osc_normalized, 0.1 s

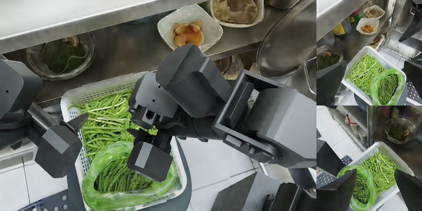R 194 -44 244, 37 61 -70, 86 -51 1, 54. L 216 67 304, 50 -56 -66, -75 -66 -1, 85. Camera 25 -51 718, 36 -5 -93, -17 -99 -1

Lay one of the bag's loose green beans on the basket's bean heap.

[-0.019, 0.032, -0.140, -0.072, 0.034, 0.143, -0.09, -0.045, 0.054, 0.052, 0.000, 0.000, 0.000, -0.98]
